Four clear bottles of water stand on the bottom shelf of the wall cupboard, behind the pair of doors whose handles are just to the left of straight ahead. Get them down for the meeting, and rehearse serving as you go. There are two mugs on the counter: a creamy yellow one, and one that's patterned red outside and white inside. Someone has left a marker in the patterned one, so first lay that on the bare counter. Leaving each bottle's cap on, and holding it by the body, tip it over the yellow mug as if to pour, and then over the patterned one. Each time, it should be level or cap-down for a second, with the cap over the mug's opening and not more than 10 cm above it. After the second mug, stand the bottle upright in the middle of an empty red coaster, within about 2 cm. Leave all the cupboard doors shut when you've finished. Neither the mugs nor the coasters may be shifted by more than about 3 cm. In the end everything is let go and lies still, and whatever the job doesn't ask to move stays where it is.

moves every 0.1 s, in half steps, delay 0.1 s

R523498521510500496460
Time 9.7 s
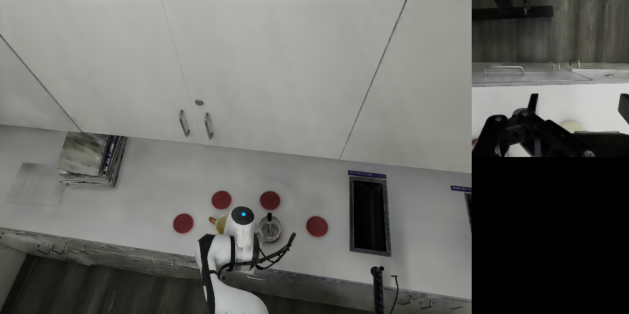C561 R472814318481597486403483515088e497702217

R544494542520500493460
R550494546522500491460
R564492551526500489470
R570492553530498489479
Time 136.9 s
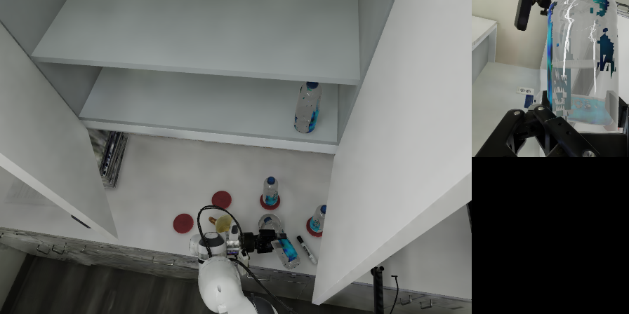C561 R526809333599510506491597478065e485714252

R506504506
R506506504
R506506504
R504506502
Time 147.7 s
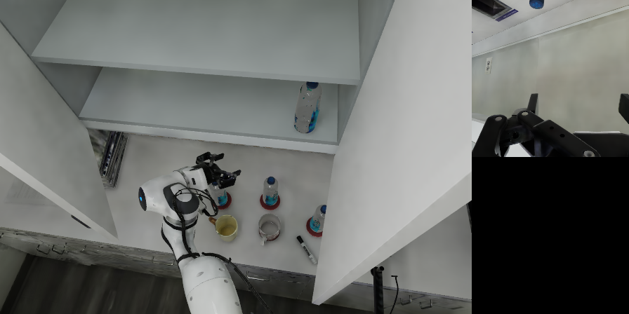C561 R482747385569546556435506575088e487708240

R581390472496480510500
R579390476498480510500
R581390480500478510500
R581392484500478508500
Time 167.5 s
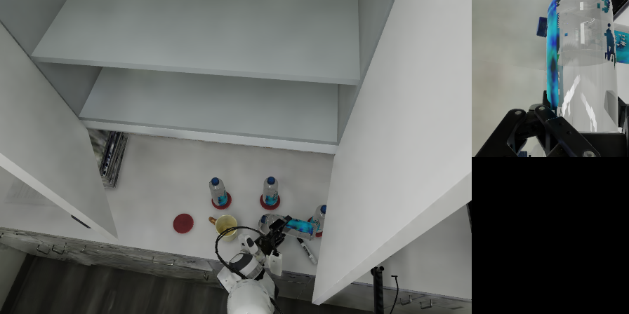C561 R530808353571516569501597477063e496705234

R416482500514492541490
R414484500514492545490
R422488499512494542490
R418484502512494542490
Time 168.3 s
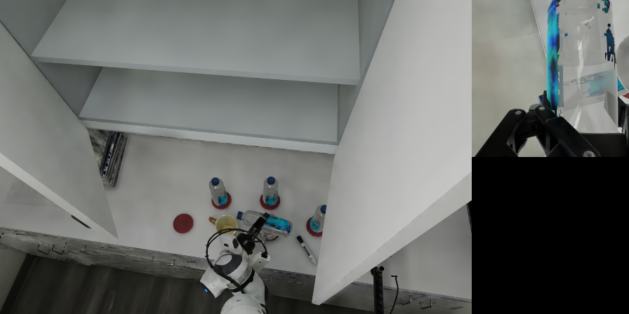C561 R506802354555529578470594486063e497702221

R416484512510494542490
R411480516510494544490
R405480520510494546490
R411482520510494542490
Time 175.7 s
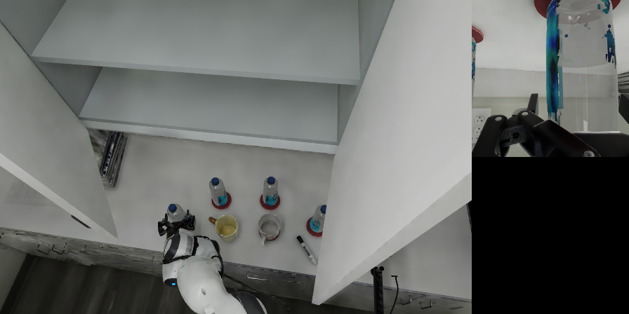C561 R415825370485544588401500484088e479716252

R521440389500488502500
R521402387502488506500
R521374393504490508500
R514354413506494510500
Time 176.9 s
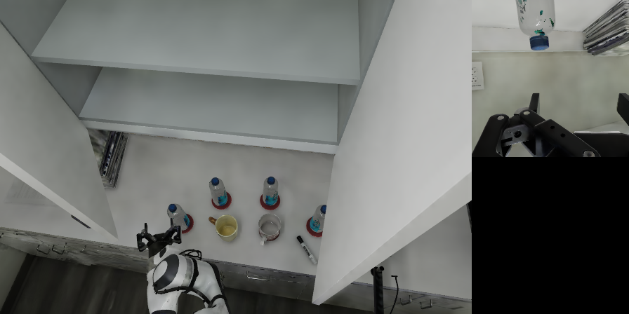C561 R409775344475536590403488478081e492702214

R368410498520516507460
R364416496518520503460
R360422498518522501460
R366416506516526499460
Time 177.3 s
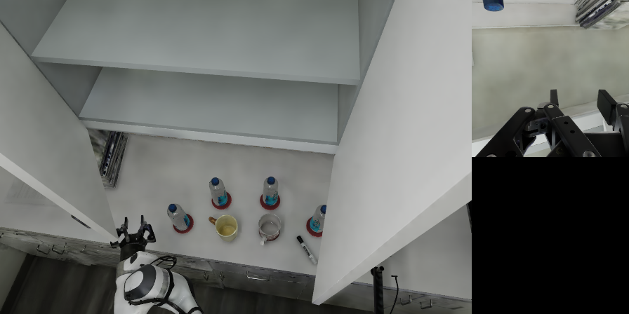C561 R393759341481526595402487484044e489702214

R372408514514530497461
R387398521512534495470
R395390527512538495479
R424392537510540496489
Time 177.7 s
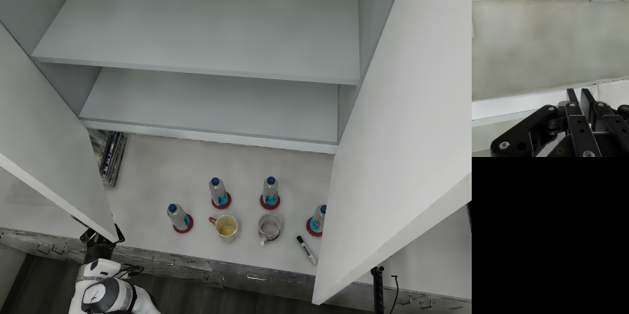C561 R377742339495516599401490497007e482704220

R446398548508540496500
R474422555504536496500
R493442558502532498500
R496472546500522500500
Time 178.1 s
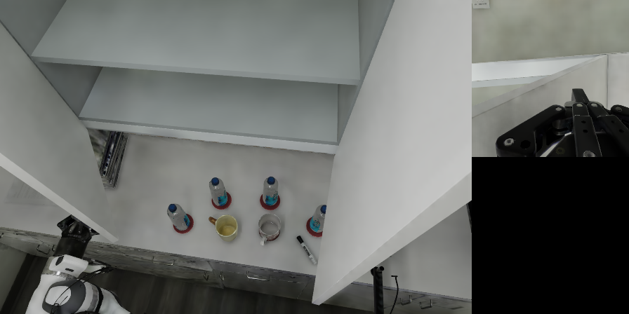C561 R372725343512510599401493513000e474707229

R493492532500516500500
R489504521500510500500
R489506513500508502500
R488504509
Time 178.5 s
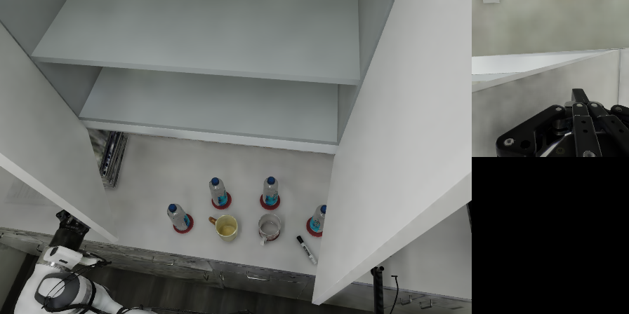C561 R373722346518510598402494519000e470710233

R490504508
R490504508
R492504508
R494500506
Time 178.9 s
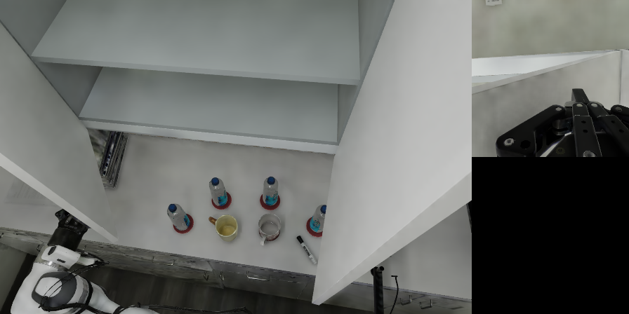C561 R372723347521510597403493521000e469711234

R498496502
R500496498
R502496496
R502498496
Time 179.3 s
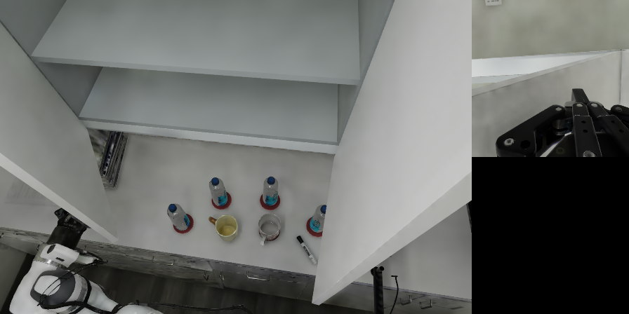C561 R371723348521510597403493522000e467712235

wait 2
R504500500
R504500498
R504500498
R504500498
R510500506
R515498511500500498500
R521498517
R525498521
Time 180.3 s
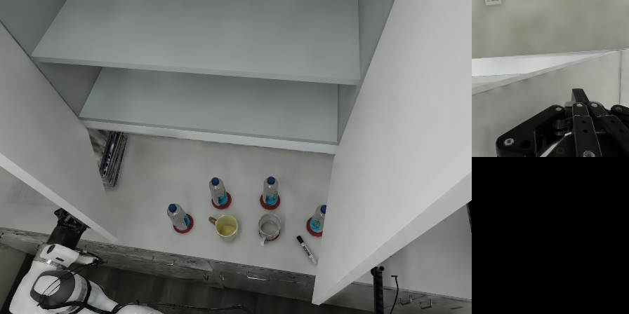C561 R372723348521510597403493522000e468712235

R527498523500500496500
R527500523
R533500527
R546500534500498494500
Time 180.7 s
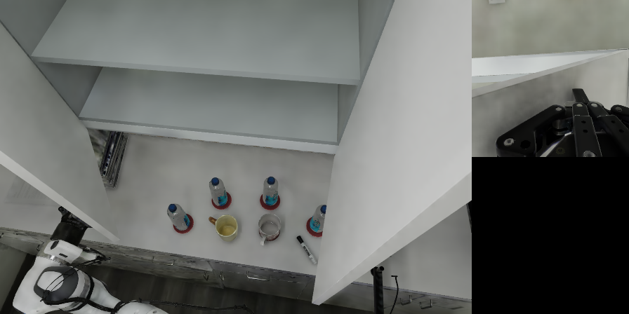C561 R374723351523510597403493524000e468711236

R562500545500500494500
R576500553500500494500
R587500560500502494500
R595500566500502494500
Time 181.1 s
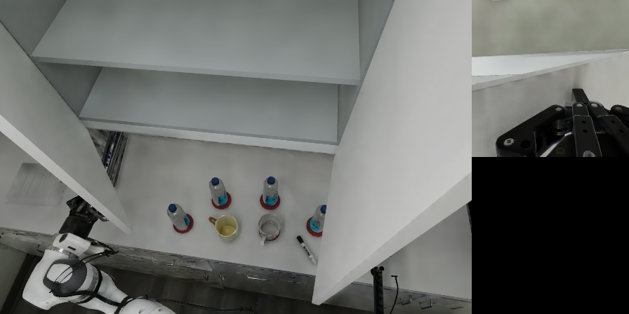C561 R380722356524509597403494524000e471711236

R583500554500502494500
R579500557
R575500559500500494500
R569502559
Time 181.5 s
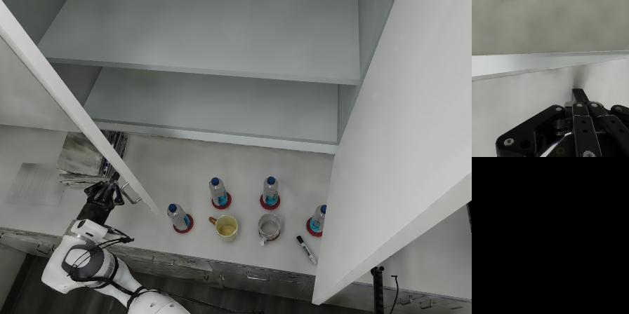C561 R392722365527508596404495527000e474709236

R567502567
R567502573
R563502571498498496500
R560502577
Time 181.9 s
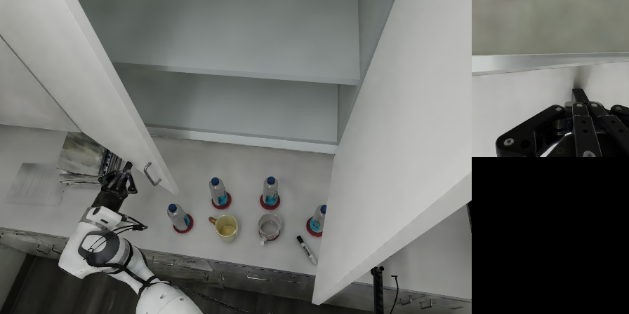C561 R401722374527508596404496527000e477709237

R554500584
R535500570
R527500575
R521502575500496498500
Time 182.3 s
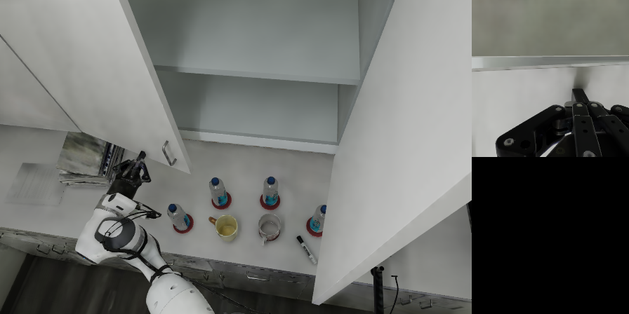C561 R410722383528508596404497529000e478710240

R511502566
R511502564
R509502560
R506500556
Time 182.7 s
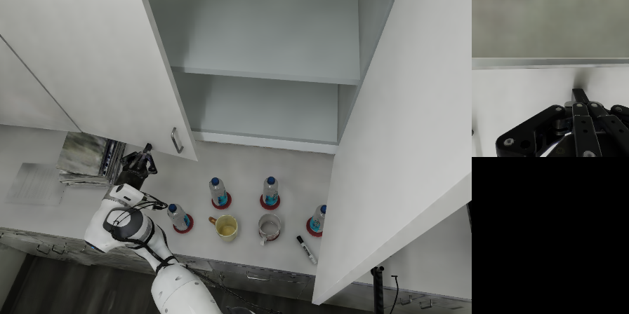C561 R413723390528507596404498529000e478711243

R502500546
R502500542
R500502538
R500502538
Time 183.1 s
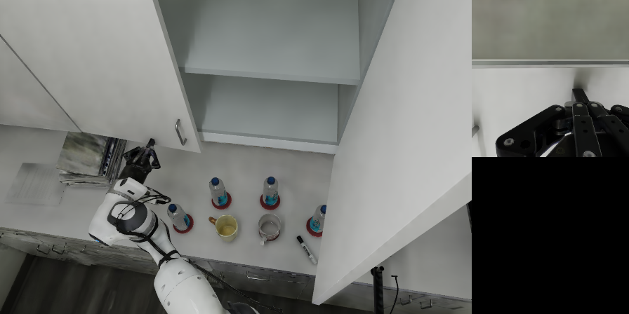C561 R415723395529507596404498529000e478712246

R502502538
R502502538
R504502538
R502502534
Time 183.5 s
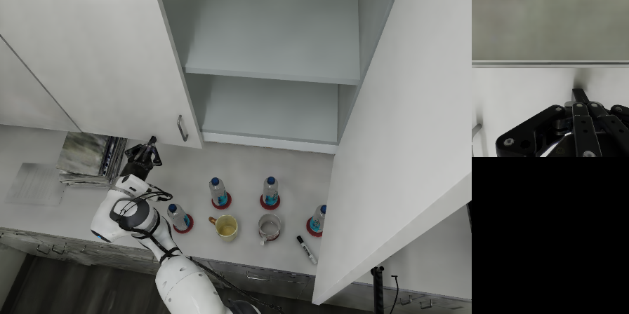C561 R416723397528507596404498529000e478713247

R497502528
R495500524
R493500520
R493500518
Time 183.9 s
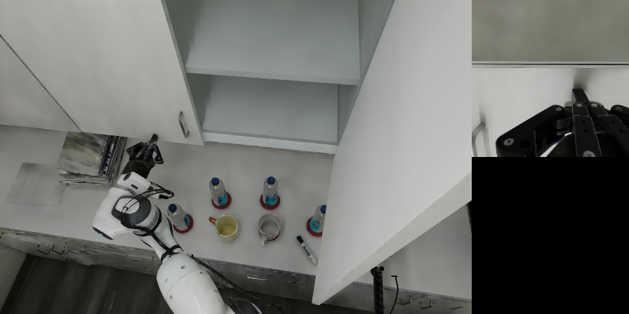C561 R417723399529507596404498529000e478714248

R493502518
R495502516
R497502512
R498502510
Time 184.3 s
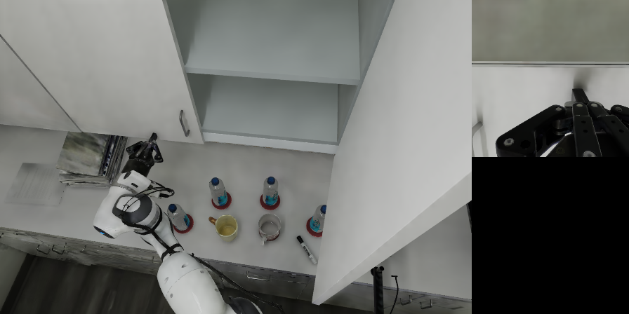C561 R416722400527507596404498527000e478714249

R500502510
R500502508
R500502508
R502502508
R502502508
R502502508
R502502508
R502502508
R502502508
R513490485498500502500
R524478461494500502500
R537466436492502502500
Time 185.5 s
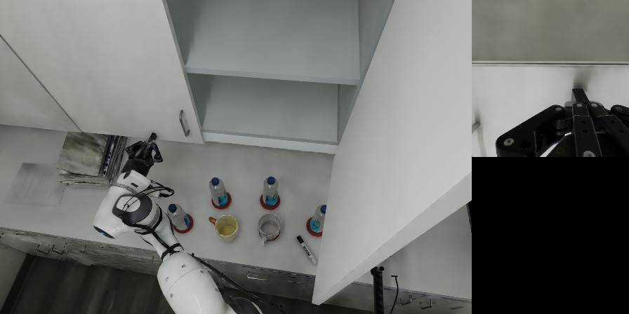C561 R416722400526507596404498526000e478714248

R548458412490502502500
R553458394488502501500
R557466381486502501500
R563474377486502501500
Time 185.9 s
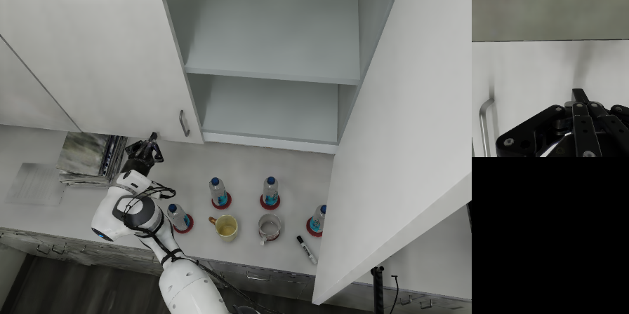C561 R419714394526510596403498526000e481710242

R565480377486504501500
R555494397488504501500
R558496399488504501500
R559496397488502503500
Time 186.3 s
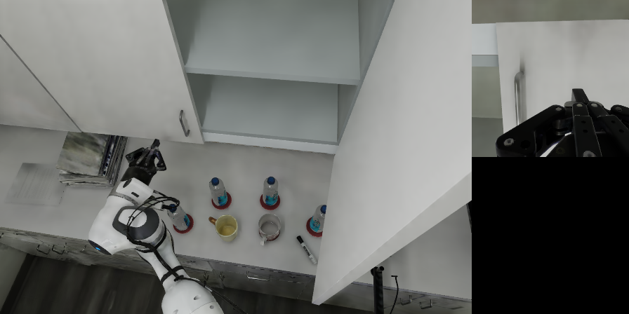C561 R425707383526514596404499526000e486705230

R565492393486502503500
R558496405488502503500
R560496401488502503500
R562498399488502503500
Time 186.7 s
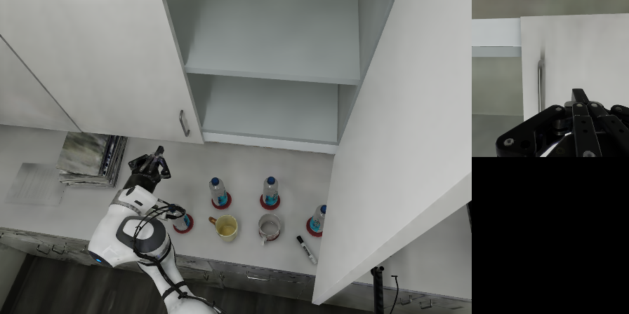C561 R431702373525517595403499526000e490703220

R565498393488502503500
R558502407490502502500
R560502403488500503500
R560504401488500503500
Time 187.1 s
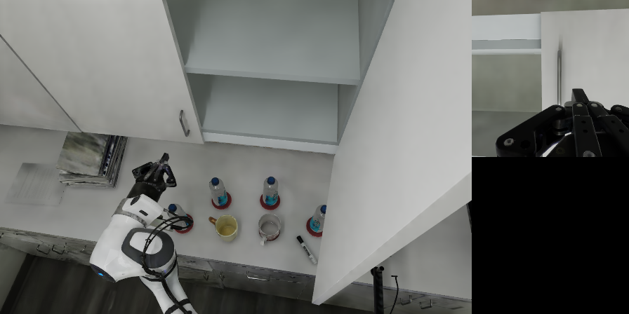C561 R437697364525520595403499526000e494702210

R563502395486500505500
R554508409488500505500
R554510406488500505500
R556512403488498505500
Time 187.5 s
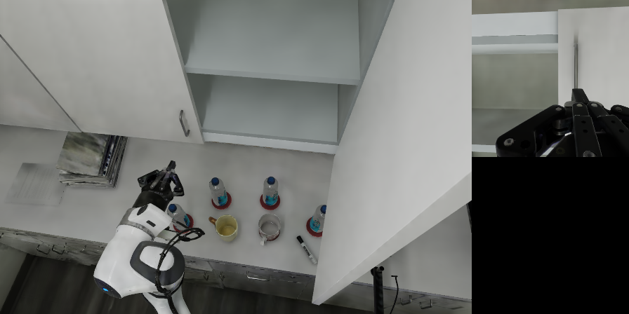C561 R444692354524523594403499525000e498703200

R559510397486498505500
R550514412488498505500
R552514408486496505500
R556518407486496505500
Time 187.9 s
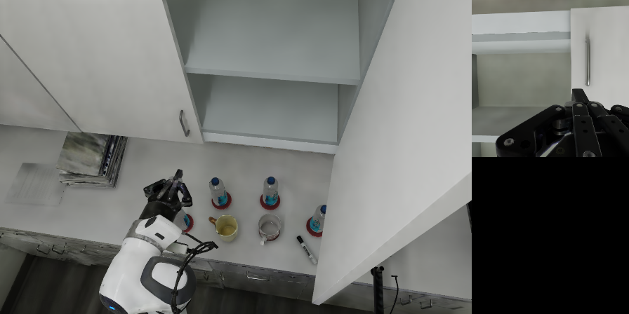C561 R451688345522526594403498524000e503704191

R560516401484496507500
R550522416486498505500
R552524412486498505500
R556526407484496505500
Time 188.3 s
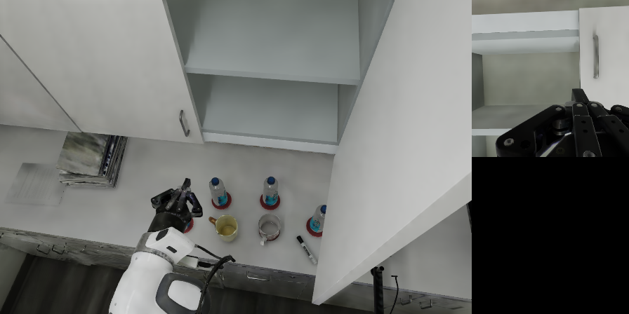C561 R458683336519528594402497521000e508707183

R562524401484496505500
R552528416484496505500
R552530414484496505500
R552532412484494507500
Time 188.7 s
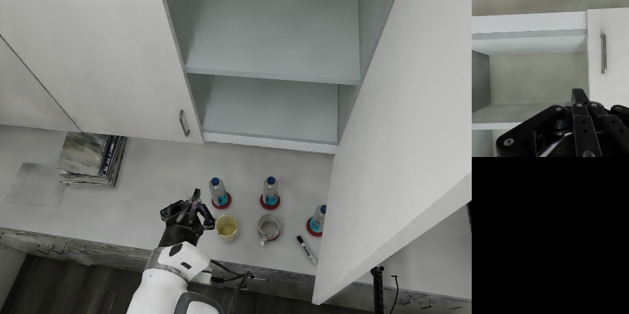C561 R465679327517530594402496519000e514711176

R558530407482494507500
R546534420484494505500
R548534418484492505500
R548534416484492505500
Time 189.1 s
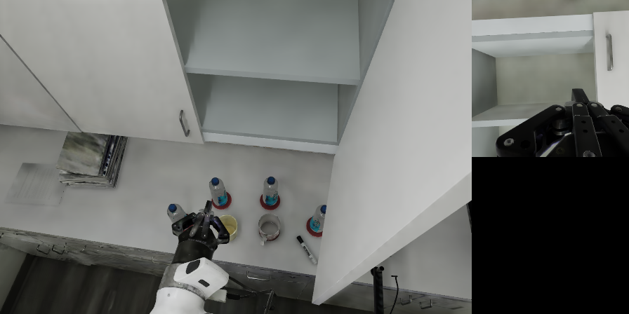C561 R473676318514533593402495517000e520716171

R554532411482490507500
R541536424484492507500
R543536422484490507500
R544536420484490505500
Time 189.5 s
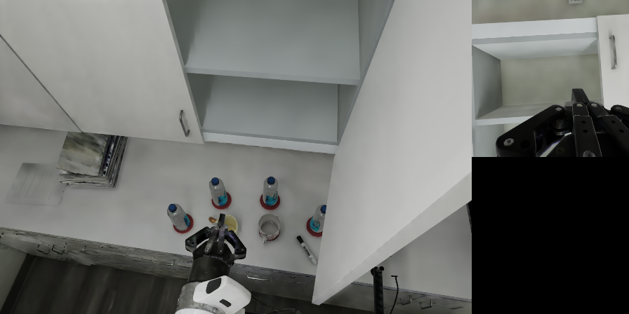C561 R481673309511535593401493514000e526721166

R550534416484488505500
R539536428486490505500
R541534426486488507500
R543534424484488507500
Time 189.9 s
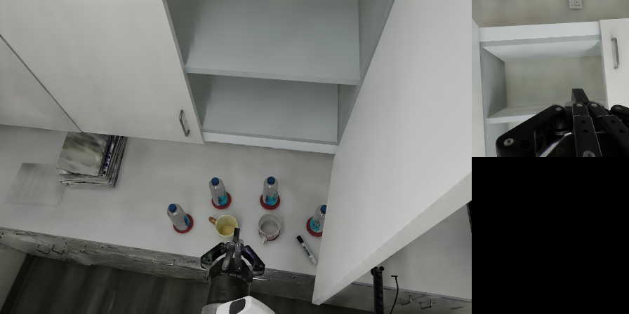C561 R489671300507537593401492511000e531727162

R548532420484486507500
R535530432486488505500
R537528430486486505500
R539528430486486505500
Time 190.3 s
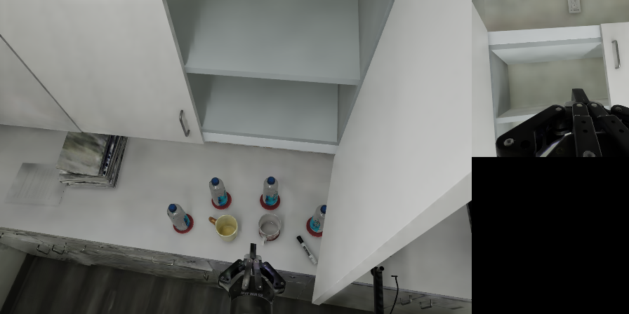C561 R498669291503539592401490508000e536733159

R547526424484484507500
R535528436486486505500
R537528434486484505500
R539530434486484505500
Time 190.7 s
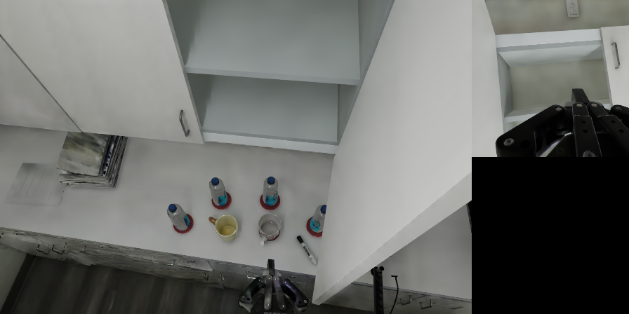C561 R507668282499540592401488504000e540738157

R547528428486482507500
R533528440488484507500
R537528440488484507500
R539530440488482505500
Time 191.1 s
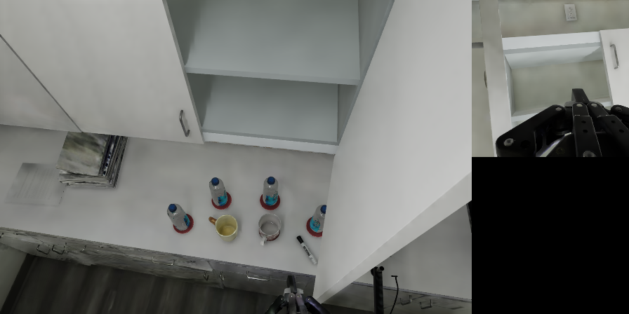C561 R516666275494541591401486500000e543742156

R549528438486480505500
R534528448488482505500
R540528454488480507500
R546530460488478507500
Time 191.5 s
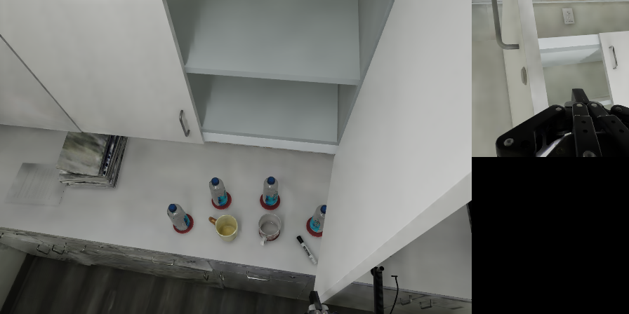C561 R526666268489542590401484496000e546746156

R556530459488476507500
R539530466490478504500
R539532484490474504500
R542534502490472504500
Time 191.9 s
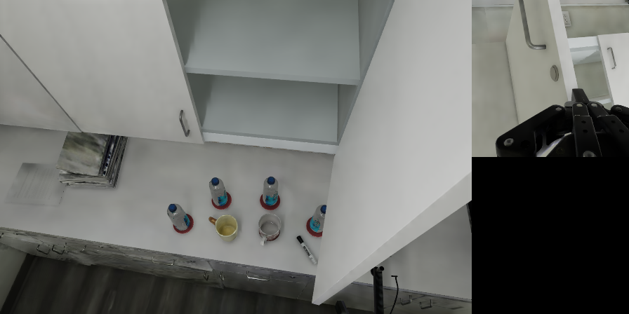C561 R537666264483542589402481490000e549748158

R553536516490468506500
R533532513490472504500
R511532526492472504500
R491530532492472504500
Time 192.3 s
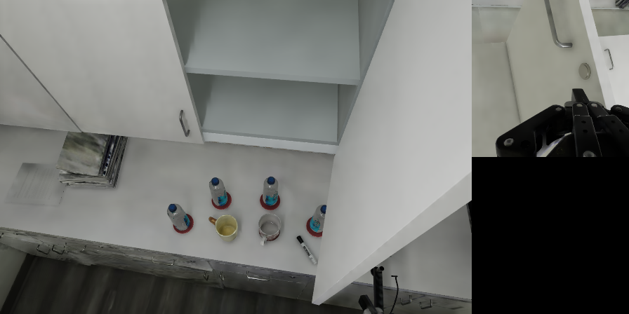C561 R548667267474542587404479481000e554749163

R484532537492474502500
R482528535492476502500
R477522525494480502500
R471518521494482502500
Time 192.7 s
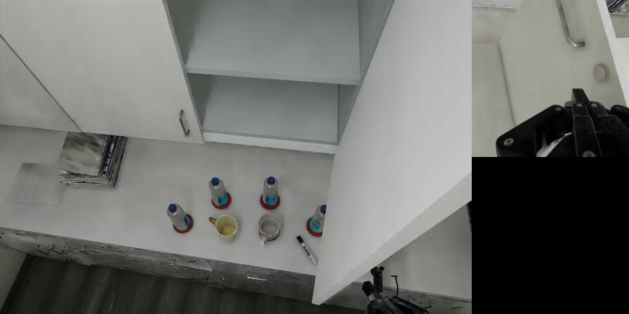C561 R551669274466542584406477474000e558749168

R467516518494484500500
R467514516494486500500
R465514516494486500500
R465512516494486500500
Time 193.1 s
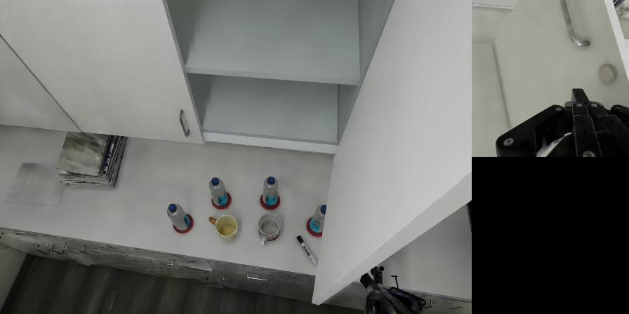C561 R550670277463543583407477470000e560749170

R465512516496486502500
R467512516496486502500
R468514509496488502500
R470514503494488500500
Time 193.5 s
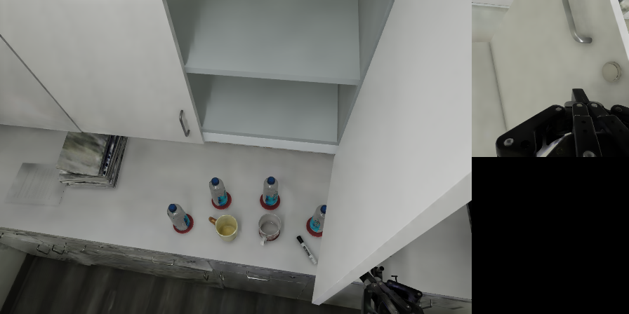C561 R549670280461542582408477468000e560748172

R470514497494490500500
R470512495494490500500
R470512495494490500500
R472512495494490500500
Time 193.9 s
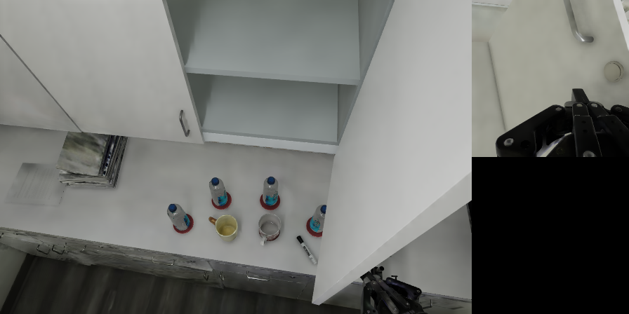C561 R549670280460542581408477467000e561748172

R476514495494492500500
R484514497496494500500
R490512496
R496510496
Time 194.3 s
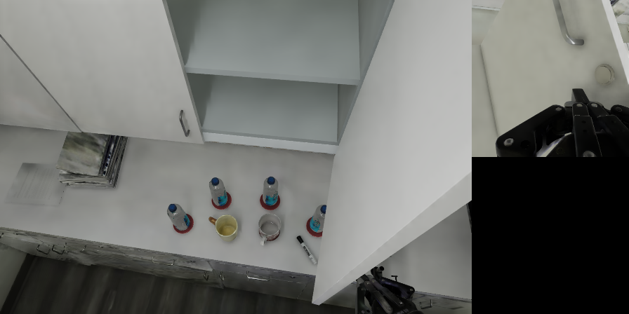C561 R546671280457544579410476465000e561748173

R498508496
R500506498
R500504498
R500504498
R500502496
hold
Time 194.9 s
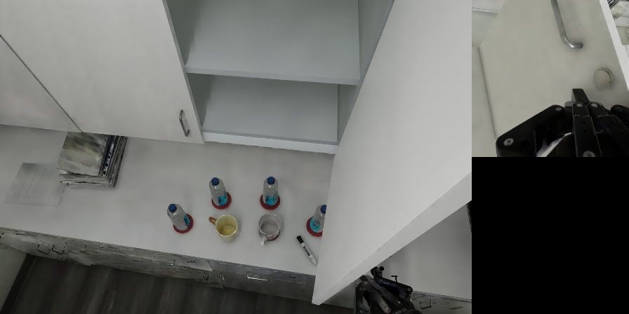C561 R546672280457544579410476464000e561748173

hold
hold
hold
hold
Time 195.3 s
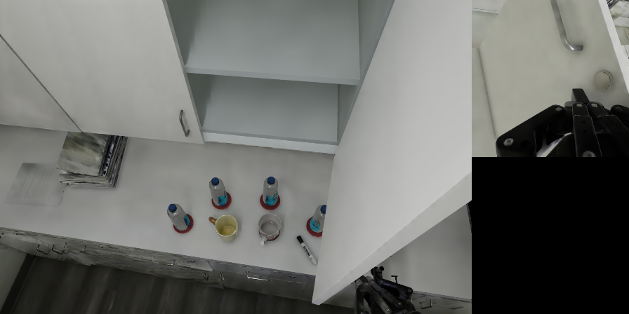C561 R546672280456544579410475464000e561749172

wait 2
R498496508
R497496516502502498500
R495496524
R495498532502500496500
R498498536
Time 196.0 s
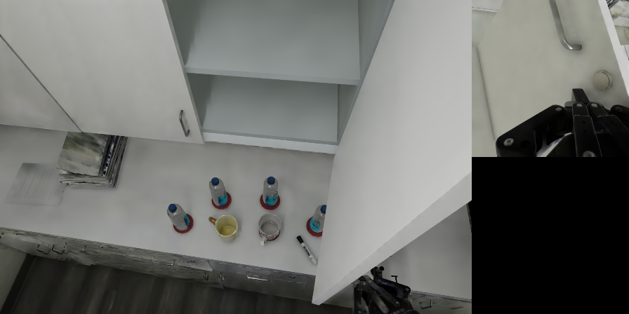C561 R545672280456544579410476463000e561749173

R500496542502500494500
R496496552502502494500
R493496558504502492500
R481496569504502490500
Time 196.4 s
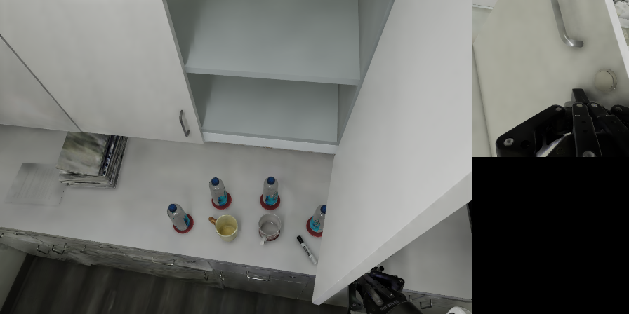C561 R543672284455543578411477461000e562748174

R471496577504502490500
R460496588503502488500
R452496596503502488500
R464498582501504488500
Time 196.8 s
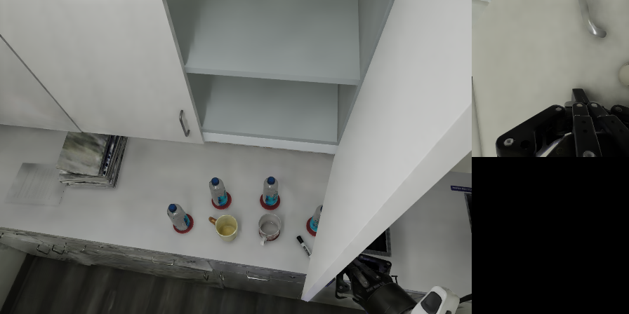C561 R538672292456543579410481460000e562746177

R464498584501504488500
R466498586503504488500
R470498583504504490500
R466500592504504490500
